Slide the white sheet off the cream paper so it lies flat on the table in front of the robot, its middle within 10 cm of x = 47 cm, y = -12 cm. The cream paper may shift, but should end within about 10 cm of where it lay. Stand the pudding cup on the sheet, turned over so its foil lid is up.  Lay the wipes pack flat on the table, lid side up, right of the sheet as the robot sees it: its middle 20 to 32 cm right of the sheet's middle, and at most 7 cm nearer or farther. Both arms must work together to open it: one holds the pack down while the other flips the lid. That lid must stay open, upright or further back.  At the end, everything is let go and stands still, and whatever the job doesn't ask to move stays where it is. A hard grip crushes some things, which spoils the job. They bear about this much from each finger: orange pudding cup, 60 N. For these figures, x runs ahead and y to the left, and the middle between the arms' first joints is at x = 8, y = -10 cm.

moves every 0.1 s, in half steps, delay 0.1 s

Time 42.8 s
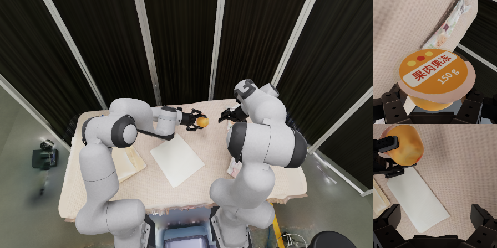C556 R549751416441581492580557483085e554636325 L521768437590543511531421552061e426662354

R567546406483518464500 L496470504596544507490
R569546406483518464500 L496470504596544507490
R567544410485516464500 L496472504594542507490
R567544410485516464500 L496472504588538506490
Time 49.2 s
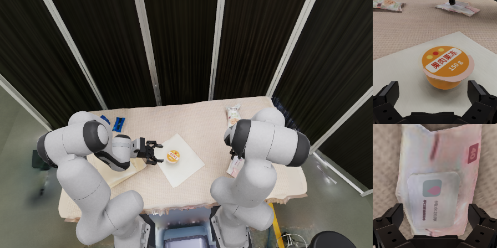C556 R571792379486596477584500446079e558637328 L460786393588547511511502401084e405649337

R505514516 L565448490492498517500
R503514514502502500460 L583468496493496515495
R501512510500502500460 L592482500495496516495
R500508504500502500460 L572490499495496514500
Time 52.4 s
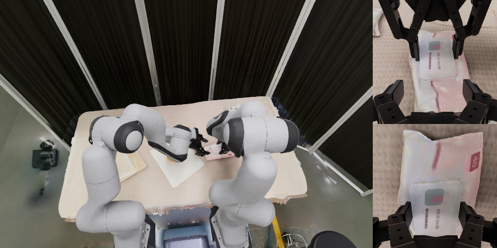C556 R544791403475597496515499401055e554640336 L527786403577563507510499400073e435658350

R487512507502508502490 L506494501
R487506507502506502490 L506494501
R487504507 L506494499
R489504507 L504494498
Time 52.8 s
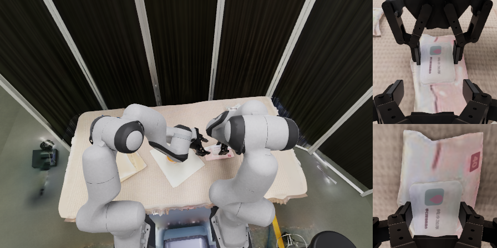C556 R544794403475597496512499401055e555641338 L528787403577564508511499401073e435658350

R489504507 L500494500
R489504507 L496496502
R489504507 L494496501
R489504507 L496496500
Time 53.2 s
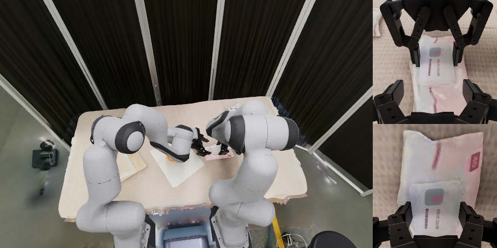C556 R544794403475597496512499401055e555641338 L528786403576564508511500401073e436658350

R489504507 L498496498
R489504507 L500496496
R489504507 L498498496
R489504507 L499500494
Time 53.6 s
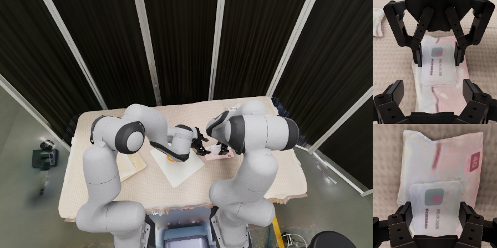C556 R544794403475597496512499401055e555641338 L528786404576564509511500401073e436657349

R489504507 L499500494
R489504507 L499500494
R489504507 L500500496
R489504507
R489504507
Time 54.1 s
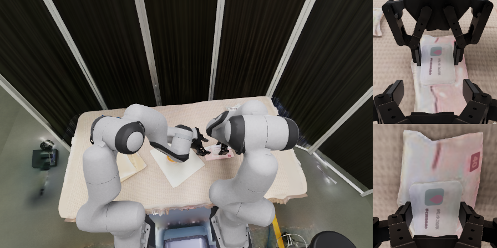C556 R544794403475597496512499401055e555641339 L528786403576565509511500401073e436657349

R489504507
R489504507 L508504499
R489504507 L516512499
R489504507 L526524498
R489504507 L534538501
R489504507 L530548507
R489504507 L523556514
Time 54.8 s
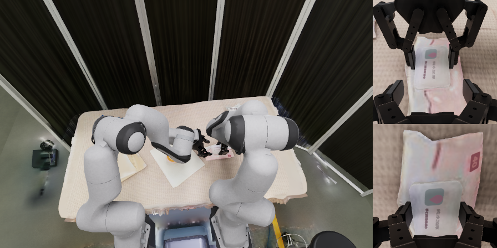C556 R544794403475597496512499401055e555641339 L531787401576564508510500401073e437658350

R489504507 L513562515
R489504505 L507566515
R489504505 L502576504
R489504505 L501582494
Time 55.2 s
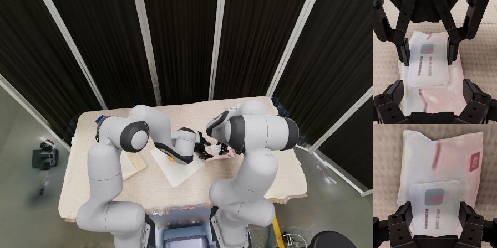C556 R544794403475597496512499401055e555641339 L532793400577564507510499401073e439662353

R494498503486502501490 L503576492
R500490500472502499490 L501574488
R500486500458502498490 L499568486
R500482500450502497490 L499568486496502504500
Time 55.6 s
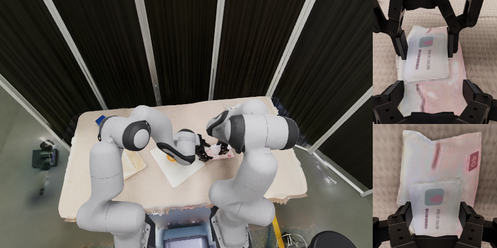C556 R544794403476597492512495401055e556641339 L532796400577563510512501401073e439665355

R500482502446502495490 L499568486494502503500
R500482502444502495490 L497568486494502503500
R500482504444502495490 L497568486494502503500
R500482504444502495490 L497568486494502503500
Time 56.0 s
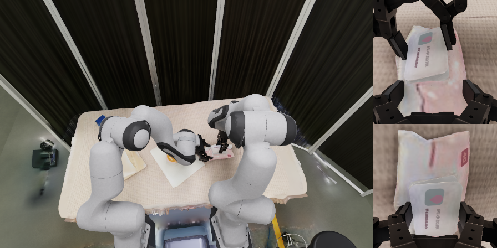C556 R544792403478592466511468406055e557645346 L532797400577563510512502401073e439665355

R499482506444500495490 L497568488494502503500
R499482506444500493490 L497568486494502503500
R499484508444500493490 L497568486494502503500
R499484508442500493490 L497568486494502503500
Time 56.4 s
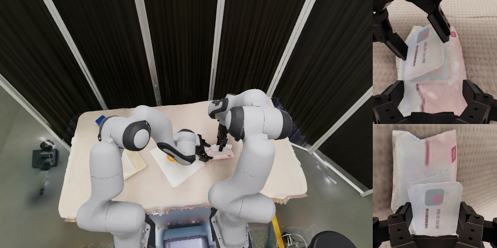C556 R544790404480581444509445417055e559652356 L532797400577563510512502401073e439665355

R499486506458500496490 L497568486494502503500
R500490504472500497490 L497568486494502503500
R501488494496500500514 L497568486494502503500
R501486486516498501511 L497568486494502503500
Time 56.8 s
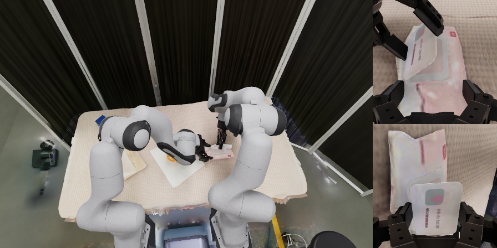C556 R544789405481569430508430429055e560659364 L532797400577563510512502401073e439665355

R501490488534498503511 L497568486494502503500
R501490488546498504505 L497568486494502503500
R498480500554498507500 L497568486494502503500
R497476516559498509500 L497568486494502503500
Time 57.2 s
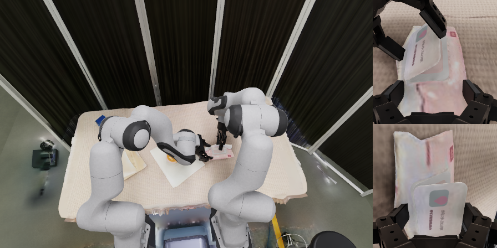C556 R544791405481577439508439421066e559655360 L532797400577563510512502401073e439665355

R495460536559498509500 L497568486494502503500
R493448556559498509500 L497568486494502503500
R489442577555500509500 L497568486494502503500
R487444593554500507500 L498568482493504505500
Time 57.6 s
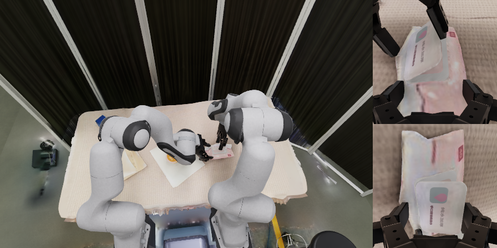C556 R543789407479588458510460409066e557648350 L532796401577563511513502401073e439665355

R487460603548500506500 L496568480493504505500
R488478605546500506500 L496568480493504505500
R492476566531498507500 L499548488493504505500
R494468540526498506500 L500528496493504505500
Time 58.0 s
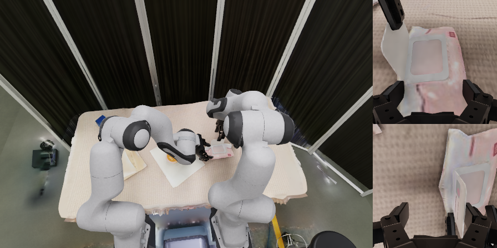C556 R542784422478595480510482402066e555644346 L532797401577562511513502401073e439665355

R498458520518498506500 L490502503493504505500
R499450506512496505500 L479474510495504506500
R500448496508496505500 L475458514496502504500
R513418487508496503512 L444438523
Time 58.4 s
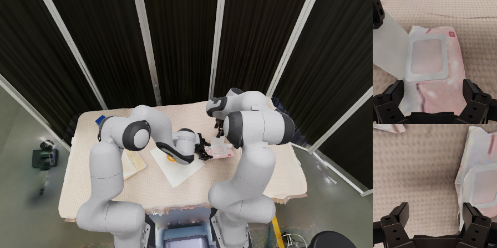C556 R541782427476596488509490401066e555644344 L532795401577563509510501401073e438664354

R526392480508496503512 L417424529e461430440
R537380471510496503516 L408424538496498502508e461432440
R543378466510496505508 L412428542496498500508
R544384458510496503507 L422438543494500499505
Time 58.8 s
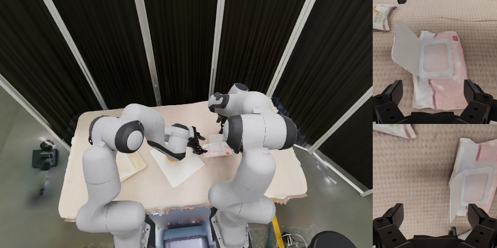C556 R545771429476597492509494401082e554641338 L522786408576564510511502401078e434657349

R532416457508496503500 L449458527494500499500
R522436458506496503500 L455466526494502499500
R512452461504496504500 L460470524494502499500
R507460465502494504500 L461472527494502499500
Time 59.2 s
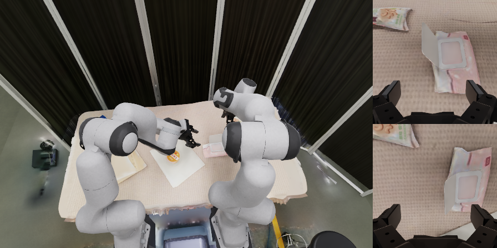C556 R550760427476597497509499400085e552637329 L513779414576565510511502401080e431652344

R509464467502494504500 L461472529494500497500
R507466469 L466476525494500497500
R505470468 L476482518494500497500
R503474470 L483486514494500499500
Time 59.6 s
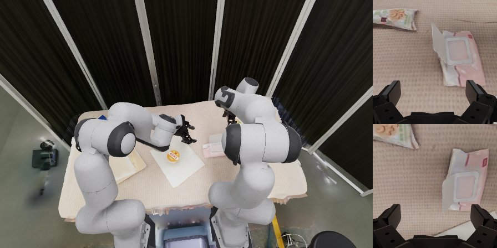C556 R551758427475597497509500400085e552636327 L507775419576565510511502401080e429650342

R501476470 L487488513494502499500
R499478470 L489488513494502497500
R499480470 L487488515494502497500
R499480472 L486488517494500497500
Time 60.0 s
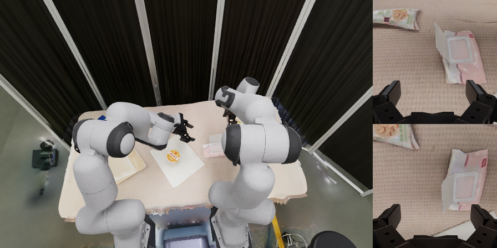C556 R551757426475597497510500400085e551636326 L505773420575565510511502401080e429649341

R500480476 L486488519
R499484484 L488490517
R499490490 L493492513
R498498498 L495496510
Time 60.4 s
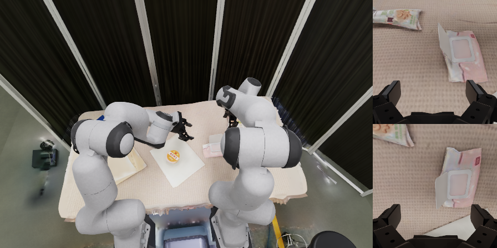C556 R552755423474596497511500401085e550635323 L504772421576565510511502401080e428649340

R498504502 L497498508
R498506504 L499498508
R499504506 L499498508
R499504506 L499500508
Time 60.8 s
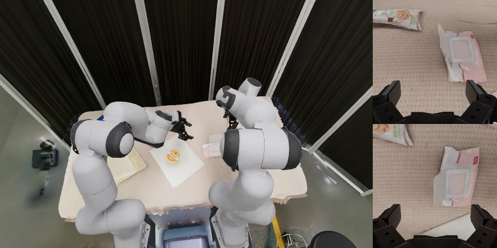C556 R551754422474597497512500401085e550635321 L503771422576565509511500401080e428649340

R501504506 L500504504
R501504506 L502506502
R499504506 L504506500
R499504506 L504506500
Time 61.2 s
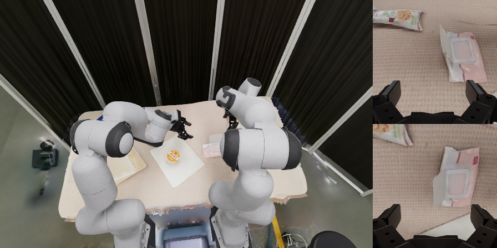C556 R551754422474597497512500401085e550635322 L503771422576564508511499401080e427649340

R499502506 L504504502
R499500508
R501500508
R501498508
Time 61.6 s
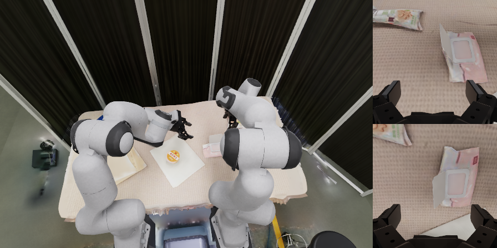C556 R551755422474596497512500401085e550635322 L503772423576564508511499401080e427649341

R499500506
R500500502
hold
hold
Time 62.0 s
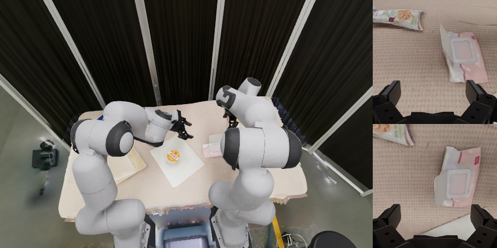C556 R551755423474596497512500401085e550635323 L503772423576564508511499401080e427650341

hold
hold
hold
hold
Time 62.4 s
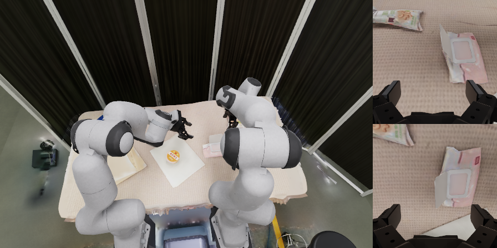C556 R551755423474596497512500401085e550635323 L503771423576564508511499401080e427650341

hold
hold
hold
hold
